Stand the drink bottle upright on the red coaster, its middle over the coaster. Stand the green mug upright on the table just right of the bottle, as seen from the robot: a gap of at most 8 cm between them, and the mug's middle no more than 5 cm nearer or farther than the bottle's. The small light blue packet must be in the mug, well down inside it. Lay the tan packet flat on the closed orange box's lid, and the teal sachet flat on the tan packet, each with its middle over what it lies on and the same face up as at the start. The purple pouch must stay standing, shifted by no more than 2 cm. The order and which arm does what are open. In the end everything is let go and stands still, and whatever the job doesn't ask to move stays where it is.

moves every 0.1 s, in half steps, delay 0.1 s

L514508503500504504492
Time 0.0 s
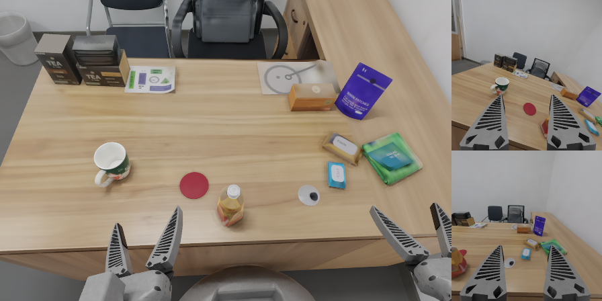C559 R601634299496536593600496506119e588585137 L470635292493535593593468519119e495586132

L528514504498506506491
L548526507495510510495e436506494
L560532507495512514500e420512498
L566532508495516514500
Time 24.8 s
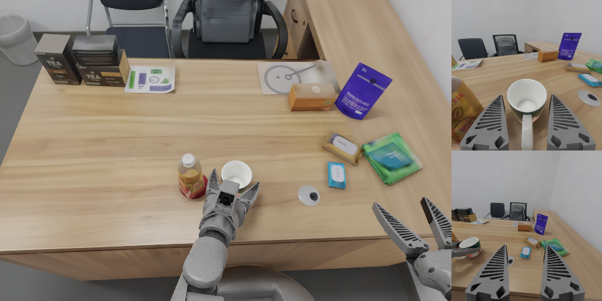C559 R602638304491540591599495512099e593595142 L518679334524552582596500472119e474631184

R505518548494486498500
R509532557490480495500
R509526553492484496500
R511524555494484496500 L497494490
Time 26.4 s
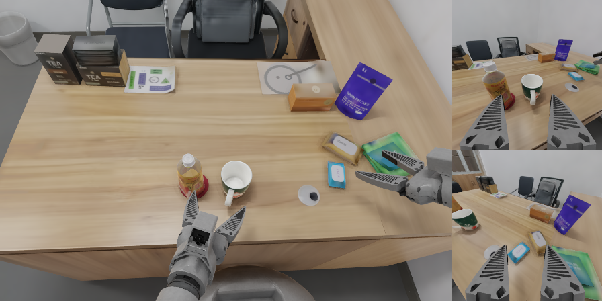C559 R610664341458564564581494559099e639619205 L505665310523552582596500473119e468618159

R519520561492482494500 L461476448
R523516561494484494500 L463476450
R523512563496484494500 L465476448
R521514563494484496500 L463476448
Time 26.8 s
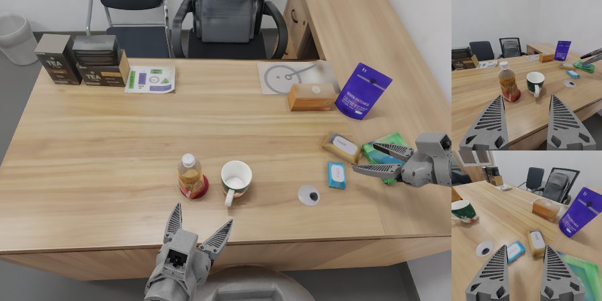C559 R612672351452570553572496569099e643614222 L496660301523552582596501472119e466608148

R521508563496486496500 L467480452
R517492549500492496500 L482488469
R512494539500492498500 L483490475
R508506531498492498500 L481488477
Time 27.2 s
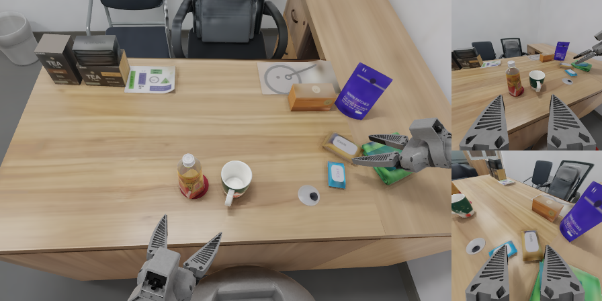C559 R614676359450573546566498576099e642611237 L490656293523552582596500472119e466599140

R508502532498494498500 L483488477
R502500528500494498500 L487490481
R501500524500494500500 L489492485
R501500518e498482530 L491494489
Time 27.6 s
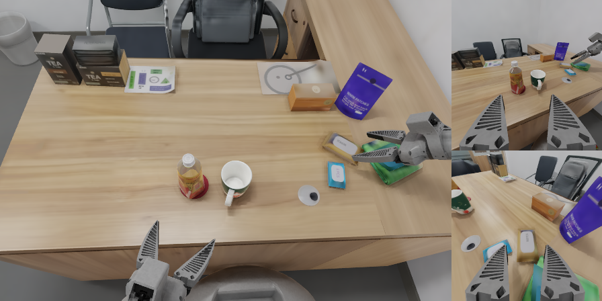C559 R616678363449575542562498578099e640609245 L486654289524552582596500472119e467594136

R501498516500496500500e503482522 L494494492
R509496517 L494494492
R505496514500498498500 L494494494
R499500510 L494494494
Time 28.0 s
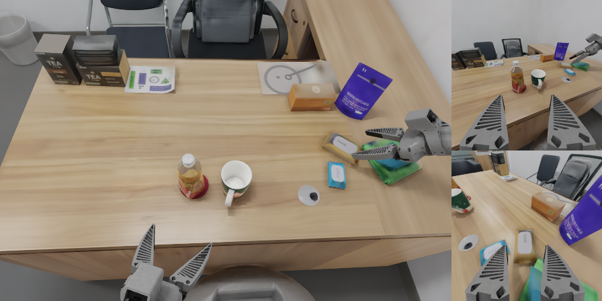C559 R617679366448575540560499580099e639607249 L485654287524552582596500472119e468591135

R497500510500496500500 L496494494
R498500508 L496496496
R500498506 L498496498
Re508490502
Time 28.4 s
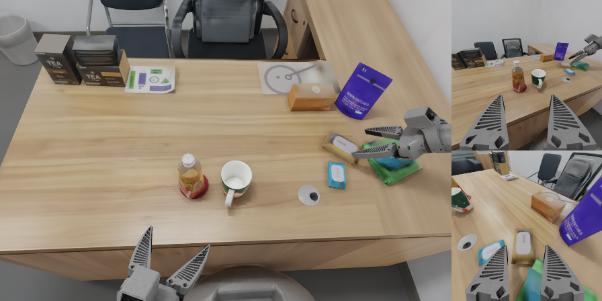C559 R617679367448576539559499581099e638606252 L484653286524552582596500472119e469590134

Re508492502
R506494506
R502494506
hold
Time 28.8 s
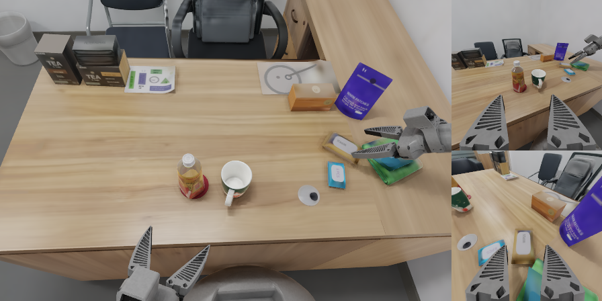C559 R617679367448576539559499581099e639605252 L484653286524552582596500472119e469590134

hold
hold
hold
hold
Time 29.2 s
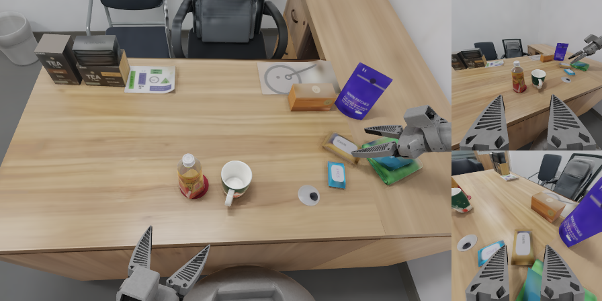C559 R616679367447575539559499581099e639605252 L484653286524552582596500472119e469590134

hold
hold
R498508502
R496514504
R491526510
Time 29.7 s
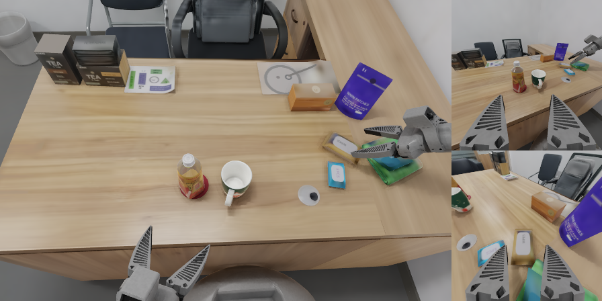C559 R616680367447575539559499581099e638605253 L484653286524552582596500472119e469590134

R489532511
R487528511500498500500
R489522509
R489516509
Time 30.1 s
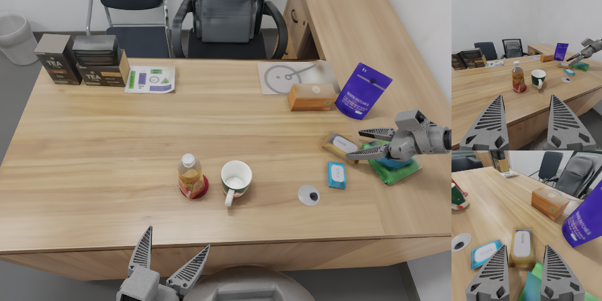C559 R615685369447576539558499581099e635606256 L484653286524552582596500472119e469590134

R492516506
R494514504
R494512504e497492510
R496512504e499492510
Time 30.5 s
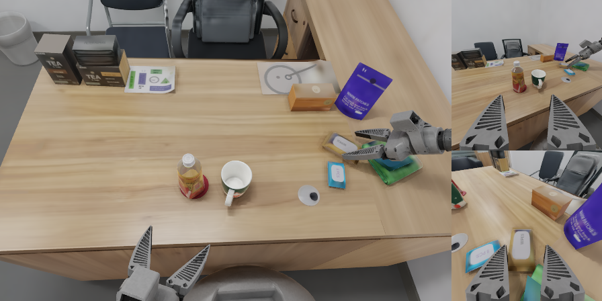C559 R613688370447576538558499581099e632606258 L484653286524552582596500472119e469590134

R504506508
R500506508
R494506504
R498504502
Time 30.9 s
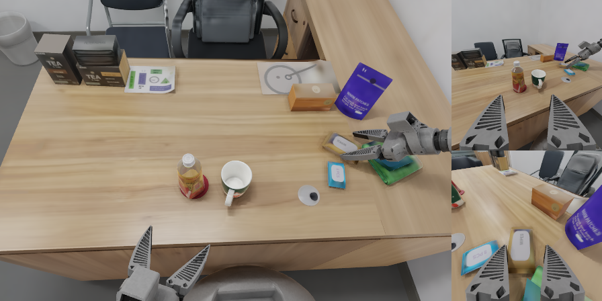C559 R613690371447575539558499581099e631605259 L484653286524552582596500472119e469590134

hold
hold
R498504498
R498504498
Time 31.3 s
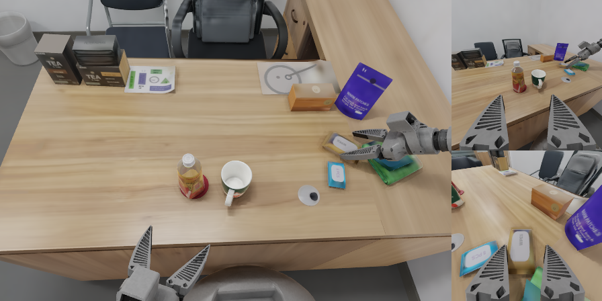C559 R613690372447575539558499581099e631605260 L484653286524552582596500472119e469590134

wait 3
R500500498498500500460
R500500498498500500460
R502500500500500500460
R500500500500500500460
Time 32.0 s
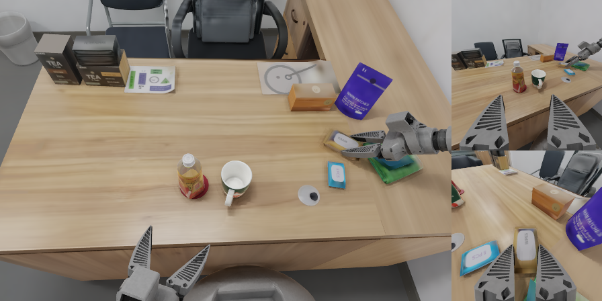C559 R613690371447576538558499582062e631605260 L484653286524552582596500472120e469590134

R500500500500500500460
R500500500500500500460
R498484496
R496470494
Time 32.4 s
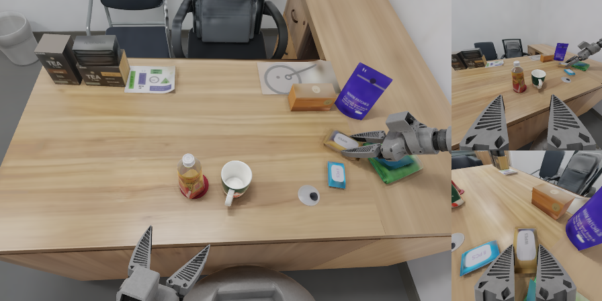C559 R612690371447576538558499582062e632605259 L484653286524552582596500472120e469590134

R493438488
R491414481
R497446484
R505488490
